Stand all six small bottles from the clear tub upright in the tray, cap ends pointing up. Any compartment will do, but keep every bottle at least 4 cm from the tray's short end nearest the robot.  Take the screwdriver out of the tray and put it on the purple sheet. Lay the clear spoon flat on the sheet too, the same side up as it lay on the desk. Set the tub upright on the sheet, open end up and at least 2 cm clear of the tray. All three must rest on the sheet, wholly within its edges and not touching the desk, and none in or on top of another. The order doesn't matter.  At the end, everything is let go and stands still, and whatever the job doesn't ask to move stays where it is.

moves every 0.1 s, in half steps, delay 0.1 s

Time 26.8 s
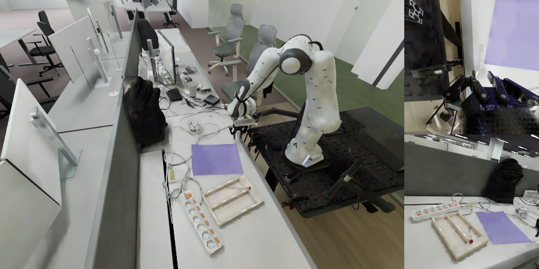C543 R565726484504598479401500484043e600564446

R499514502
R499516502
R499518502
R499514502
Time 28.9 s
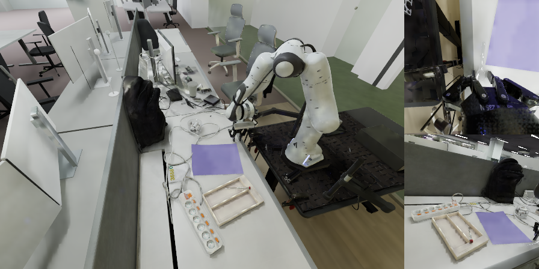C543 R564732484504598479401500483043e595569449

R500500500500500500460
R501500498500500500460
R504502498500500500470
R505498497500500500477
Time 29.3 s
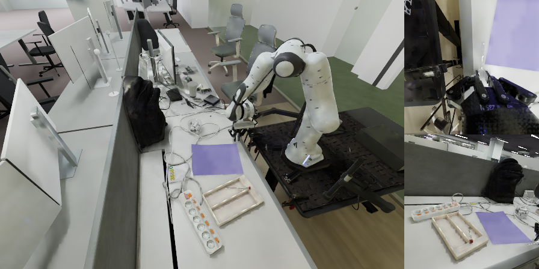C543 R564731484503598479401500484024e595569449

R505498497500500500477
R505498497500500500477
R505498497
R505498497
R505498497
R505498497
R505498497
R505498497
R505498497
R505498497
R505498497
R505498497
R505498497
R505498497
R505478497
R505460497
R489438481498492499490
R472418465498486499490
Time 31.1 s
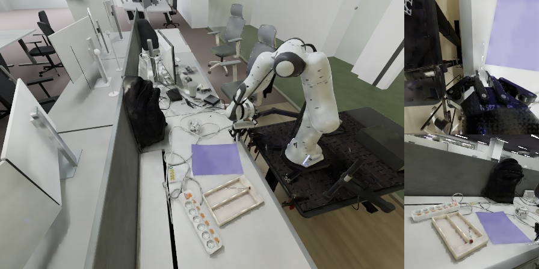C543 R564730484503598480401500483024e596568448

R454426439498478499490
R445444422497474497490
R447464416497472497490
R450480419497472495490
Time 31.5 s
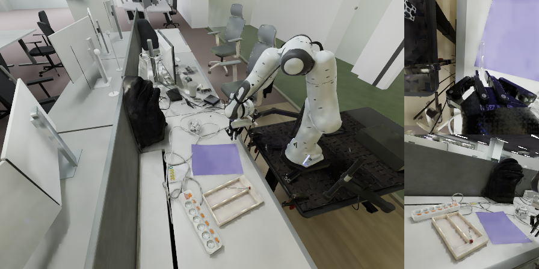C543 R556723477504598481404498472024e600564443

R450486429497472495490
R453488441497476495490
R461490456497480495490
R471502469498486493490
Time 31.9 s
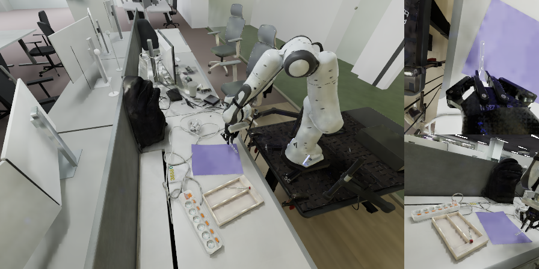C543 R548722466506598482409498458023e599564438

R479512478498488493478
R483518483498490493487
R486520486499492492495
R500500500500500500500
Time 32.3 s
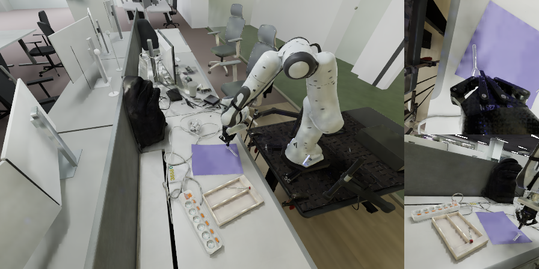C543 R545723462507598481411498454001e597565437

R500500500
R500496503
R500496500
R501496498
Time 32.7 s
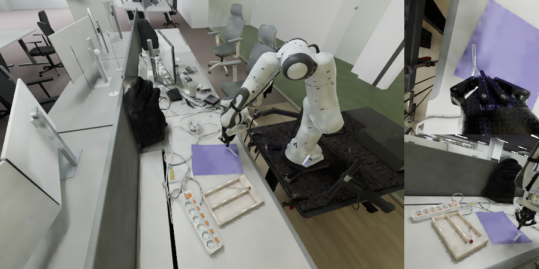C543 R544724462507598482411498454001e596566437

R501496498
R504492473500490500528
R507488449498480499528
R510484424500470500525
R513478408501464498515
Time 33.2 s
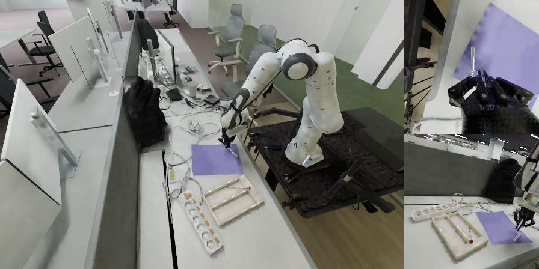C543 R544724458508598481413497450017e597565436

R517474406503462500506
R519472407504462498500
R520470408504462498500
R521472414504464498500
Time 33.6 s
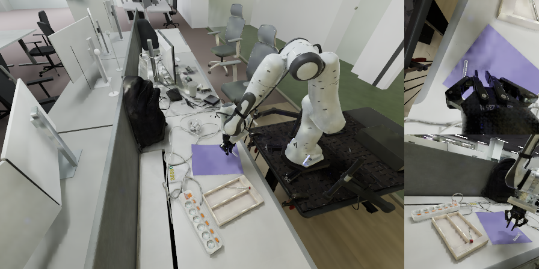C543 R545723443512598483424497435028e599563431

R521472414504464498500
R521472414504464498500
R519474415504466498500
R519474413503466497500
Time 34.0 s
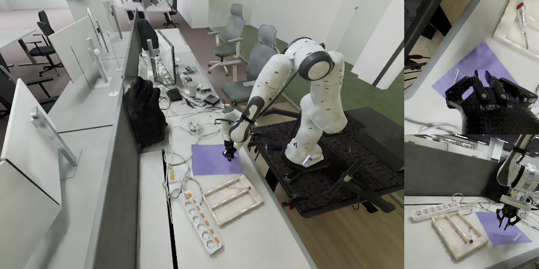C543 R547721429515598485437498422028e602561426

R519474413503466497500
R521474414503466497500
R524474414504466495500
R525474412504464495500
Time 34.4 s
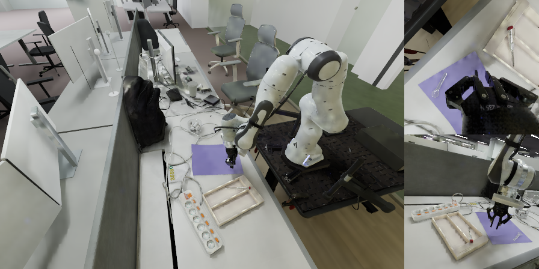C543 R548719415516598488452497412028e605560421

R525474415504466495500
R524474414505466494500
R523474418505466494500
R516474426505470494500
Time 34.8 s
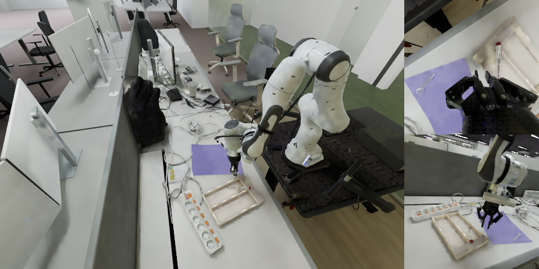C543 R551717401518598491469497405028e607559417

R512478443505476494500
R510486456505480494500
R508492468505484494500
R507496472505486494500
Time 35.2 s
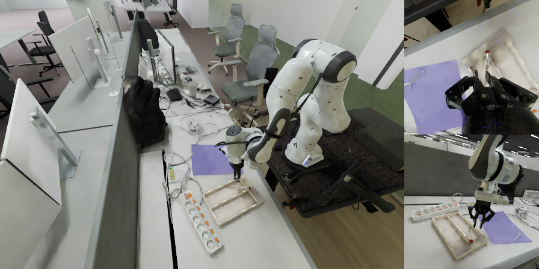C543 R552715391519598494481497402028e609559414

R506500477505486494500
R504502480505488494500
R504506483505488494500
R503506490505490494500
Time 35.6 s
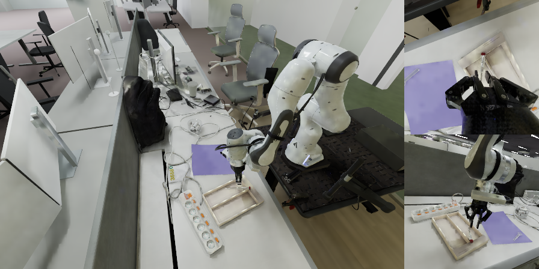C543 R553715386519598494486497401028e609559413

R501512496505492494500
R499516502507494495500
R497520503507494495500
R497516503507494495500
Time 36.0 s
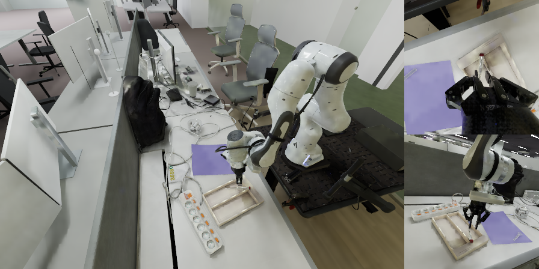C543 R554716385520598495487497401028e609559413

R496512502507494495500
R495508503505496497500
R495506503505496497500
R496504502505496497500
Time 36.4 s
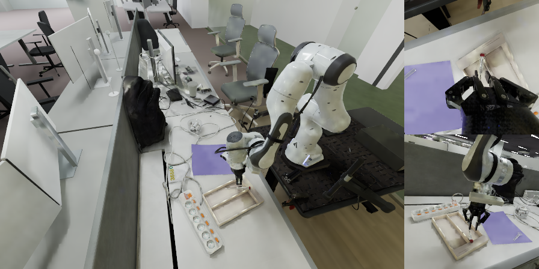C543 R554717385521598495488498401028e607560412

R496504502505496497500
R497504503505496497500
R499504504
R499502504
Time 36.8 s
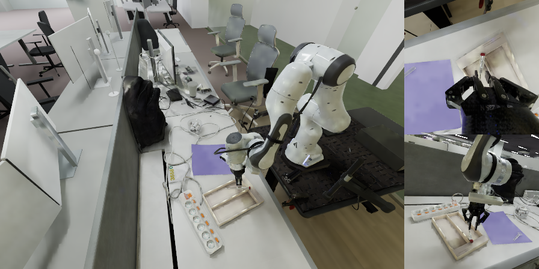C543 R553718385521598497490499400028e607561412

hold
hold
hold
hold
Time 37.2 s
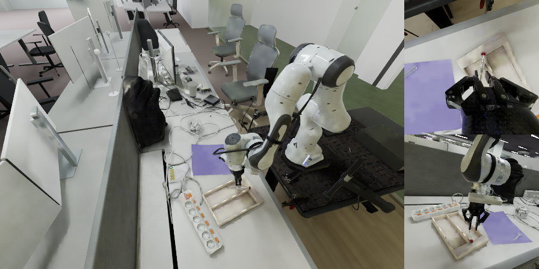C543 R553718385522597498490500400028e606561411

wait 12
R506506492
R507516485498500499500
R507530485
R506544487
R502552488
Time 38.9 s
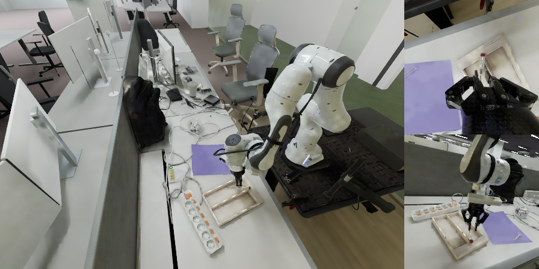C543 R554719385523597499491501400028e606562410

R496556489
R490552487
R487546487
R486534486496504502500
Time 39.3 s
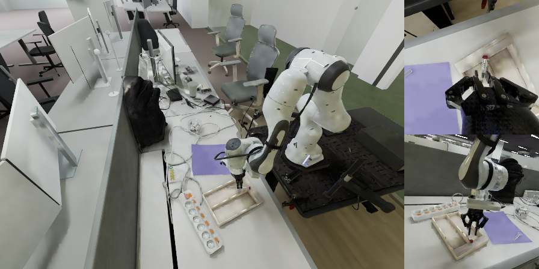C543 R556725385524597500491502400028e603565409

R486526486495504503500
R486516486495504503500
R489512486495504503500
R490510487495504503500
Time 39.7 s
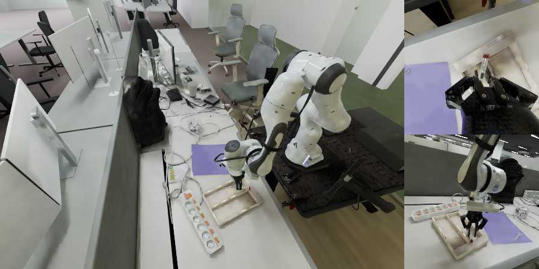C543 R555727385524597500491502400028e601566408

R490510487495504503500
R492510488495504503473
R492512488495504503473
R492512488495504503475
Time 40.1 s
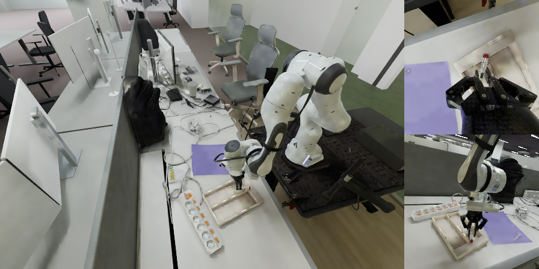C543 R555727385524597500491502400020e601566408

R493510489496502502485
R495510493497500500488
R497510497497500500488
R497510497497500500488
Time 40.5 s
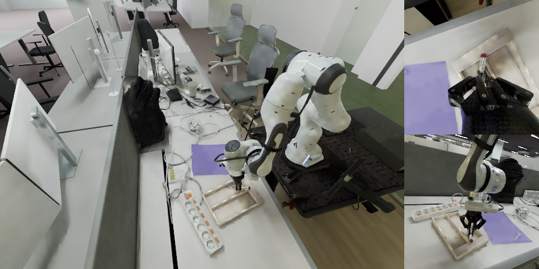C543 R555727384523597498489501401013e601566408

R497510497
R498510499
R498510499
R498510499
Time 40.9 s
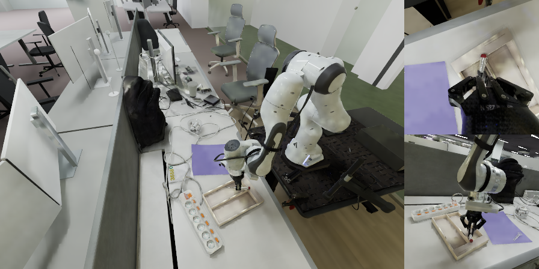C543 R554727384523597497489500401013e601566408

R498488499
R498468499
R494434508500496503490
R493400518
R487410548502492507490
R484430580504488508490
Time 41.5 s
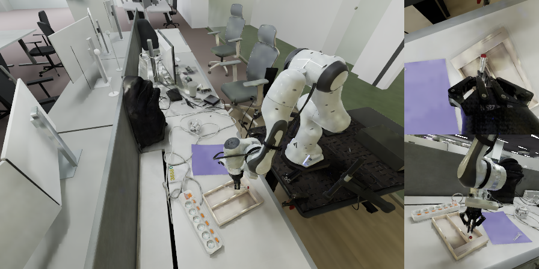C543 R551722383521598496489498401013e602564410

R487458602504486511490
R497476590505488507490
R492488589505486509490
R486494587506486512490
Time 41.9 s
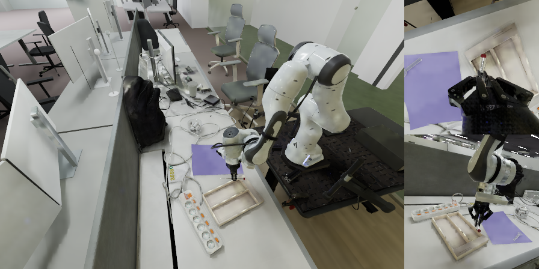C543 R547718394516599496492498400013e605561414

R479496593505484517490
R486496578504486514490
R483498581504486511490
R480502582504486511490
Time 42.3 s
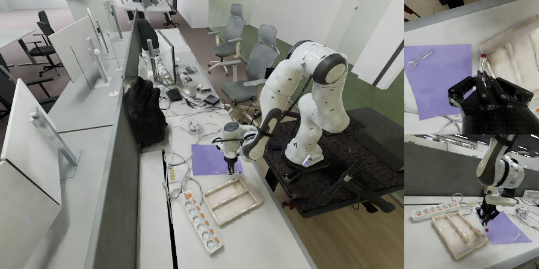C543 R543719405510600498497498400013e604561417

R476504584504484514490
R481506575504486511490
R489516561504488508490
R492520545503490505490
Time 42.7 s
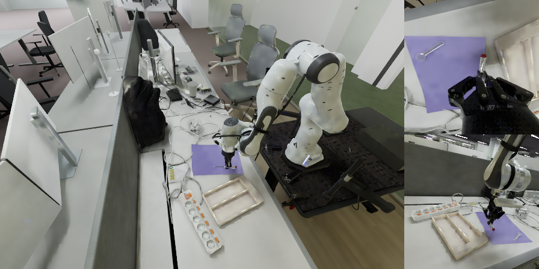C543 R539720416504600498502498400013e602562420

R495522532503490505490
R497522523502492504490
R496518517502492504490
R496512515500494503490
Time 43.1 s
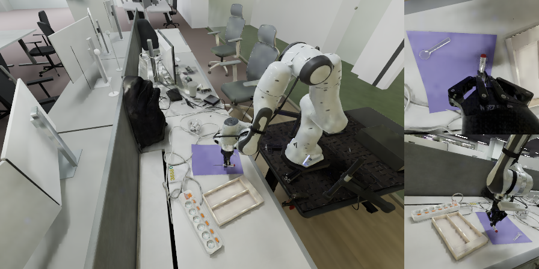C543 R538724421501600499504499400013e599564422

R495510509
R495510506
R495512503
R496510502
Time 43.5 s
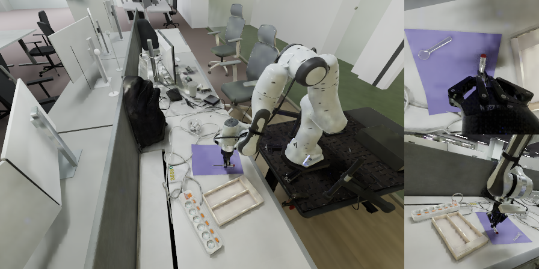C543 R537727423500600499505499400013e596566423

R497506500
hold
R494496501
R494494501
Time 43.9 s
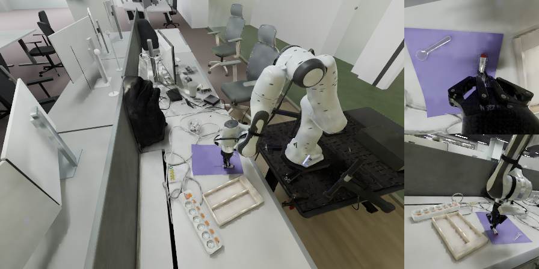C543 R538729423500600500506500400013e595567423

R496492502
R499494502
R502494501
R502494501
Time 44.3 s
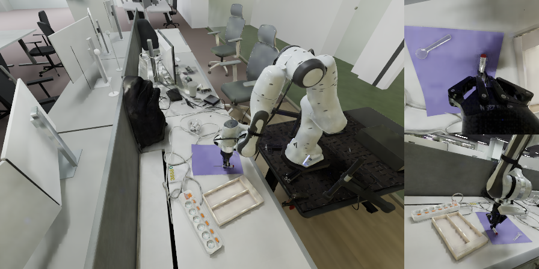C543 R537729423500600500506500400013e595567423

R500494500
R500494500
R503494500
R503494500
R503496500
R503496500
R504498501
R504498501
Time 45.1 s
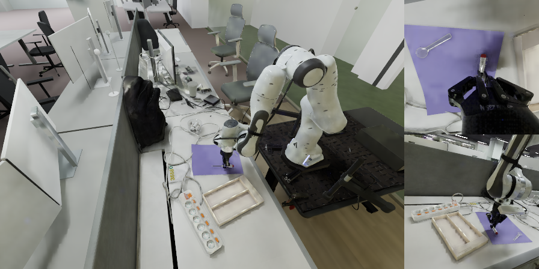C543 R536728423500600499507499400013e595567423

R506498499
R506500499
R506500499
R504500501
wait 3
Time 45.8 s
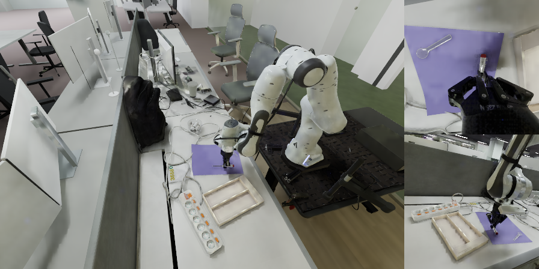C543 R537728423500600500507500400013e595567423

hold
R500502500
R500506500
R500508500
R500512500
R500512500
R498512499
R498510499500500500518
R498510499500500500518
R498510499500500500518
R497510500500500500509
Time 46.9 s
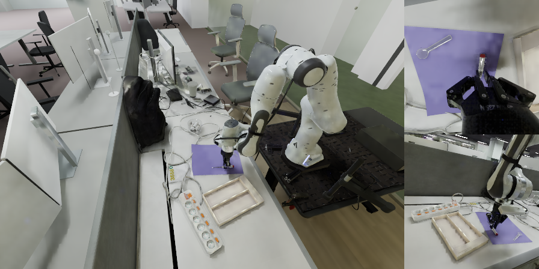C543 R537728423500600499507499400026e595567423

R497510500
R497510500
R497510500
R494506501
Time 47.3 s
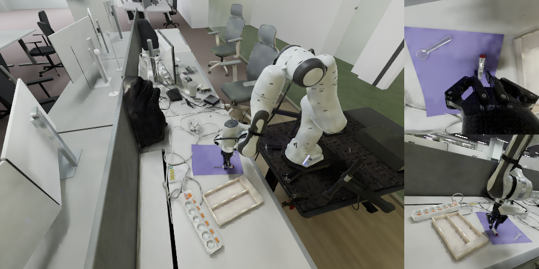C543 R538729423501600499507499400031e595567423

R492504501
R490502500
R492500501
R494478501
